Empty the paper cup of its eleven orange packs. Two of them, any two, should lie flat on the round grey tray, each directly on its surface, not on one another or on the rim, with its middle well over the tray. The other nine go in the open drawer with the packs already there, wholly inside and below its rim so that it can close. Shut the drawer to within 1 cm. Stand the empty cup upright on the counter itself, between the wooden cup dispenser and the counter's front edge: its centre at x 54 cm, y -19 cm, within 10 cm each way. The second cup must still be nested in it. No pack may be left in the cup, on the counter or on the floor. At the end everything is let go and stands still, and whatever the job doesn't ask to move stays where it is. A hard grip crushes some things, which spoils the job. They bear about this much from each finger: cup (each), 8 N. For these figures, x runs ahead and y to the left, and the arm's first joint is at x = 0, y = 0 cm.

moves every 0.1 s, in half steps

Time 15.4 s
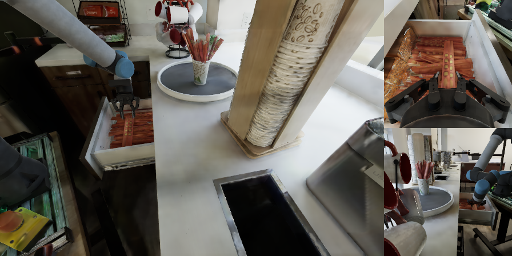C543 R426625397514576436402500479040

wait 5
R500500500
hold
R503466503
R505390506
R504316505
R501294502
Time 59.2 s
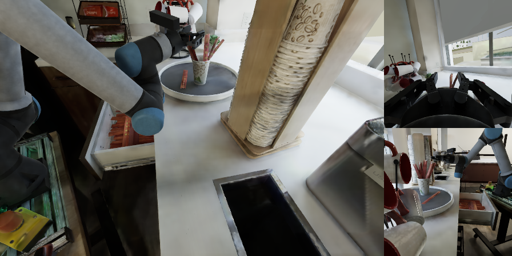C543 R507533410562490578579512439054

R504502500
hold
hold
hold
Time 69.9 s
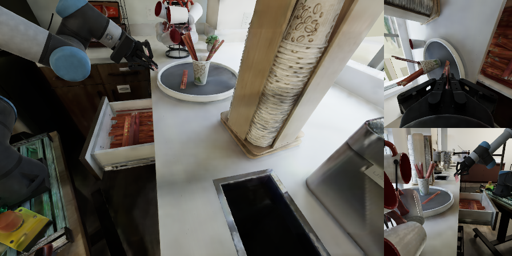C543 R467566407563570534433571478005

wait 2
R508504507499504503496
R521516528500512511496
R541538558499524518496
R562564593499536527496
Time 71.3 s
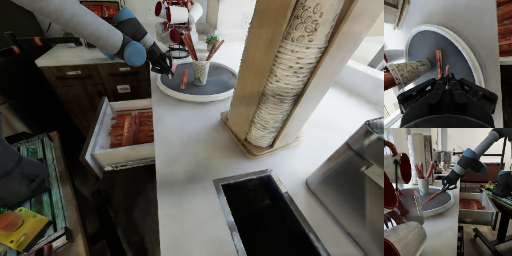C543 R480588435556582508417556505005

R504514514
R501508508
R502506505
R502504504
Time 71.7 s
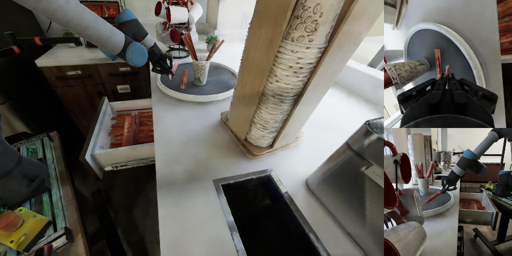C543 R480589436557582507418556506005

hold
hold
hold
hold
hold
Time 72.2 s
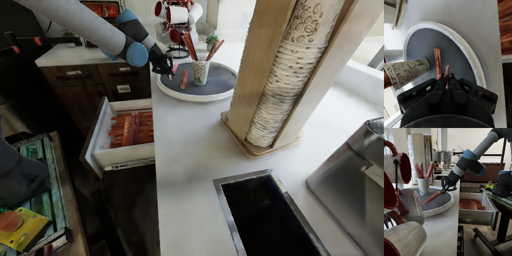C543 R480589437556582507417556506005

R499500498500500500515
R499500498500500500515
R499500498500500500515
R499500498500500500515
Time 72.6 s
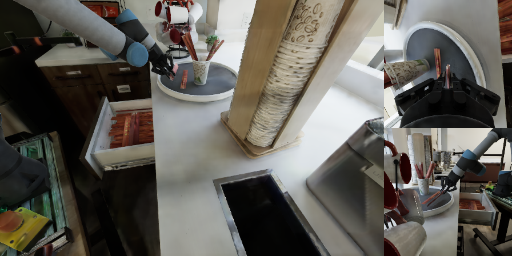C543 R480589437556582507417556506016

R499500498500500500508
hold
hold
hold
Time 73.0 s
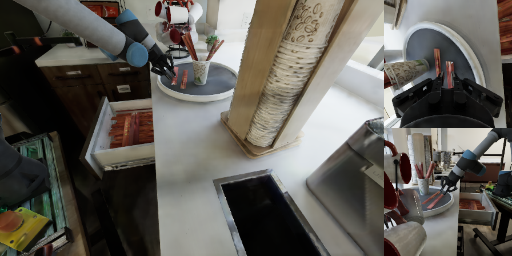C543 R480589437556582507417556506020

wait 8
R500482500
R499438498
R496372491
R487298480
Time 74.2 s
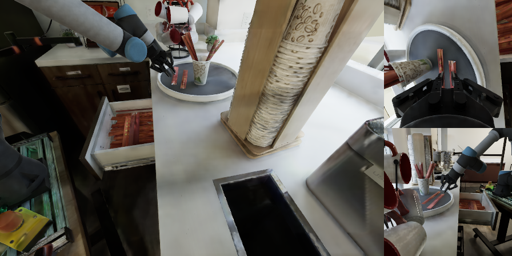C543 R480585436556582507417556506020

R469234461
R471276465
R453248444
R434238427
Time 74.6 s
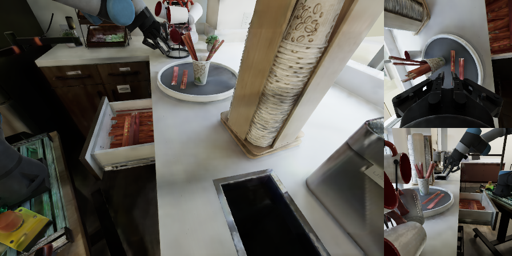C543 R476554432556582507417556506020

R443290438
R431286424
R428308423
R436340430
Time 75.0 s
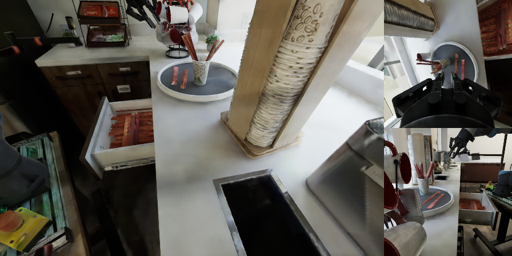C543 R468528423556582507417556506020

R453386449
R470430467
R484462483
R492480493
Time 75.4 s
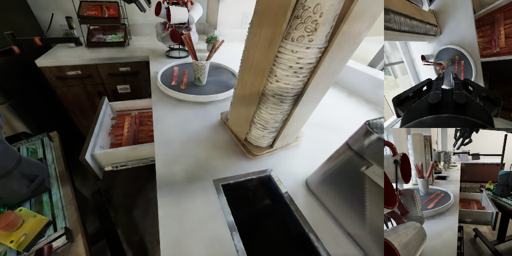C543 R464518418556582507417556506020

R497490497
R500494500
R501496502
hold
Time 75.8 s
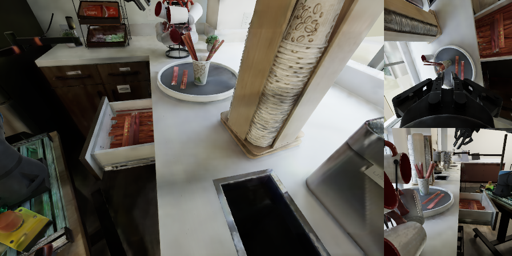C543 R463517417556582507417556506020

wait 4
R500504500
R500504500
hold
hold
R500504500
R503506501498496501500
R507508501496492502500
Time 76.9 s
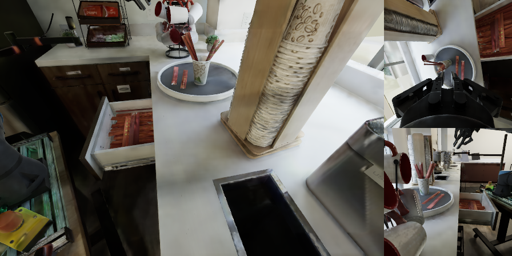C543 R463516418557582507418556506020

R514512502493484503500
R521514504491478504500
R526518504488472503500
R533518505488466503500
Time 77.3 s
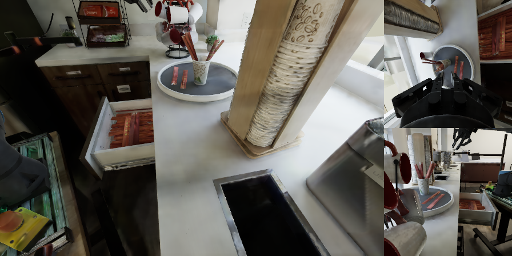C543 R465518418555583509417555497020

R539520504486460502500
R544522504485454500500
R548526505483448501500
R553528505482444499500
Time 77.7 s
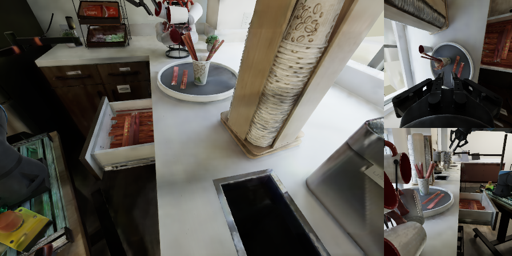C543 R470521419552584513419554478020

R556530503481440497500
R560530502480436496500
R564530500480432494500
R567530498481430491500
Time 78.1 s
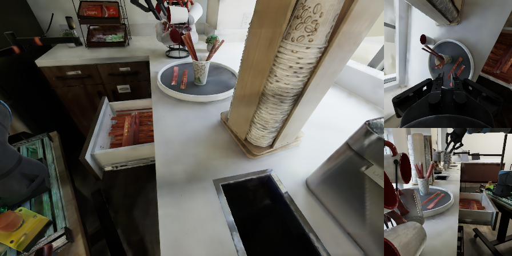C543 R478524420549585520429552453020

R569528497480428489500
R570528495481426487500
R572526494482424484500
R573524491483424481500
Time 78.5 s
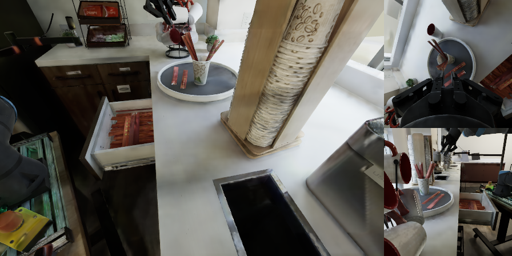C543 R485527419546585527446551432020

R572522490484424479500
R570520486483426477500
R570518484485428476500
R567518483486430473500
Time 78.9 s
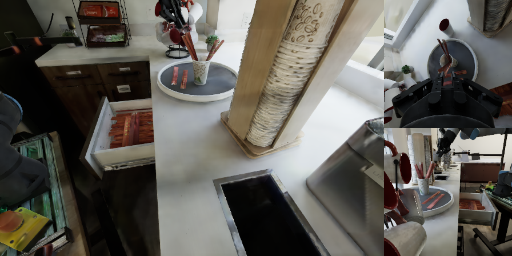C543 R494530418543583536479548415020

R566516481488434473500
R563514478487436471500
R560512477489440470500
R556510477489444470500
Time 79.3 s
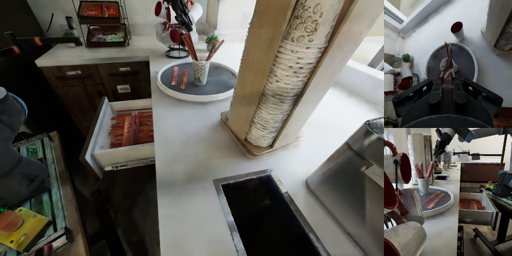C543 R502531416542580544509544411020

R552508479490448472500
R546508479490452474500
R541506479491458475500
R536504482492464477500
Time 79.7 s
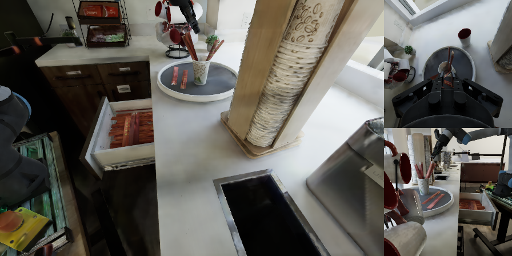C543 R508532414541577549532539413020

R530504484495470480500
R525504487495476485500
R517504490497484488500
R510502493499490492500
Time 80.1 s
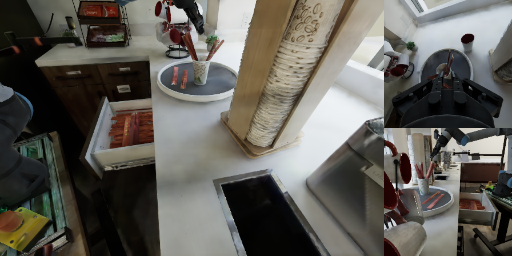C543 R511532412541575552543534417020

R506502495498494496500
R503502497
hold
hold
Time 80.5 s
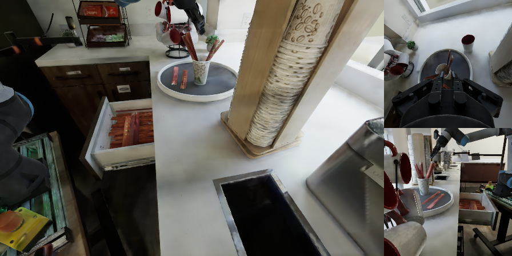C543 R511532412541574553546533417020

hold
hold
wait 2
R505508506503502497508
R508518514505506496508
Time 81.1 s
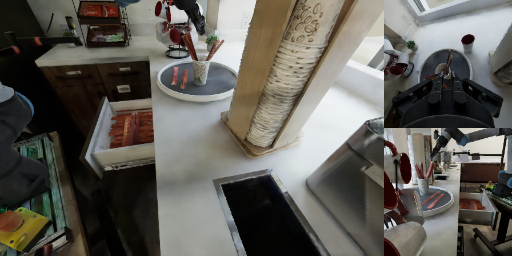C543 R512533412541574553546533417020

R513526518507508492508
R512534523507508492508
R513538525509508491500
R512536523507508492500
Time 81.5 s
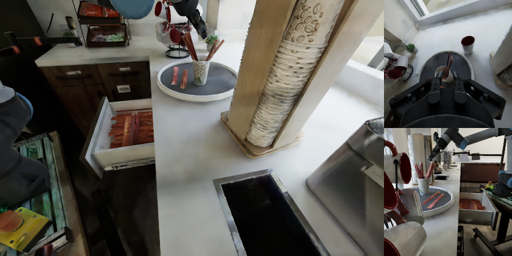C543 R513536414545572553544534417028

R512536523507508492512
R512536523507508492512
R511538526509508491512
R511540526509510491512
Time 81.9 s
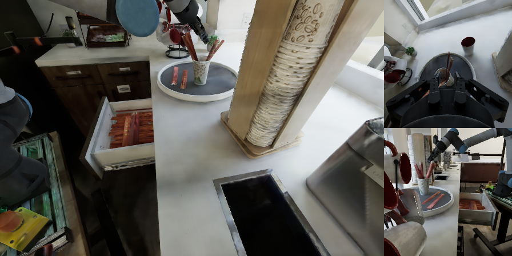C543 R515540417549568554542536417038

R512542527509510491500
R512542527509510491500
R514542527509510491500
R511536524508508494500
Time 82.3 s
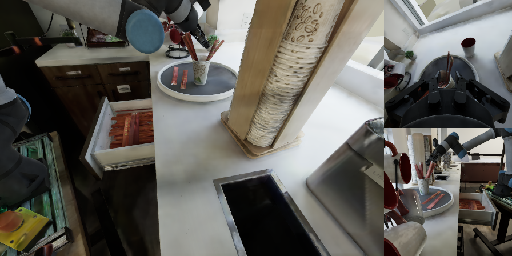C543 R517544419553564555541537417040

R512536523508508494507
R513536525506506495507
R516536526506506495507
R516536526506506495507
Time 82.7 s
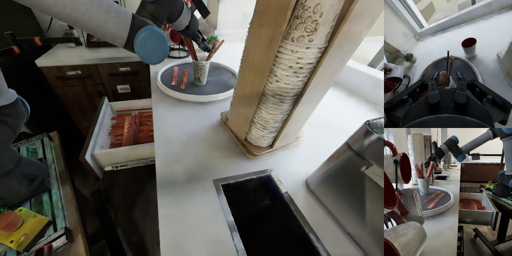C543 R519549422557561555539539417046

R516536526506506495500
R516534526504506494500
R515530524504506494500
R514526522504504494500
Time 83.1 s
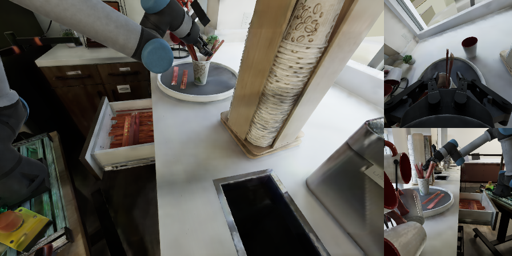C543 R521553425559559555538540417047

R513522520505504496500
R511514515503504497500
R511512515
R511510515
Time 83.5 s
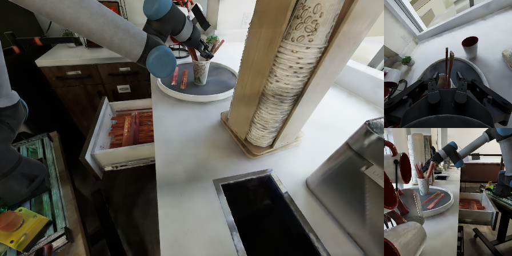C543 R523556427561557555537541416047

R511508515
R511508515
R510508513
R510506513
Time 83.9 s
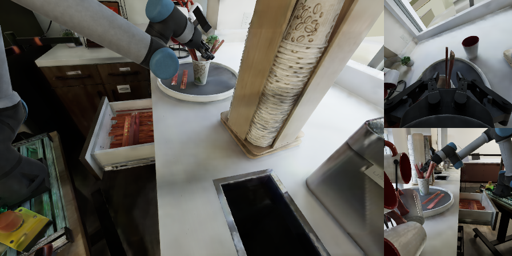C543 R524558428561557555536541416047

R509506511
R509504511
R509504509
R507502510
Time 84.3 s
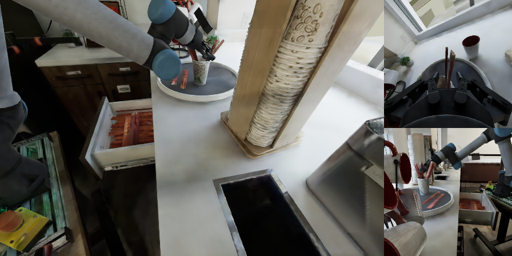C543 R525558429561557555536541416047

R506502508
R506502508
R506502508
R506502508
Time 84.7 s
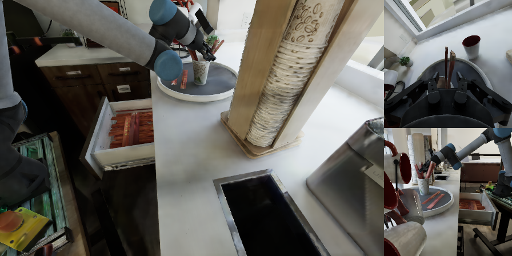C543 R526559430561557555536541416047

R506502508
R504500509
R503500507
R503500507
